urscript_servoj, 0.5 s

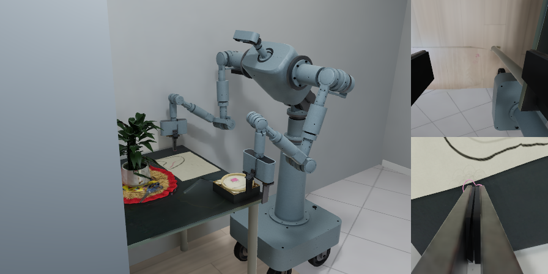R joints -41 98 -94 120 -8 -123 107, 373 -416 39, 1 3 -100, 96 -29 0, 0. L joints -155 -90 102 -113 -7 132 -16, 450 403 123, -1 -2 -100, 0 -100 2, 88. Camera 1384 1421 873, -52 -78 -34, -83 56 0
servoj([-0.7216, 1.7104, -1.6422, 2.0966, -0.1321, -2.1387, 1.8706]) # right
rq_move(254) # right
servoj([-2.7107, -1.5637, 1.7776, -1.9644, -0.1304, 2.2963, -0.2808]) # left
rq_move(1) # left

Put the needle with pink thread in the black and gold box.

servoj([-0.6829, 1.7246, -1.7815, 2.0394, -0.0445, -2.0595, 1.5723]) # right
rq_move(255) # right
servoj([-2.7169, -1.5603, 1.7733, -1.9578, -0.1341, 2.2953, -0.2775]) # left
rq_move(4) # left
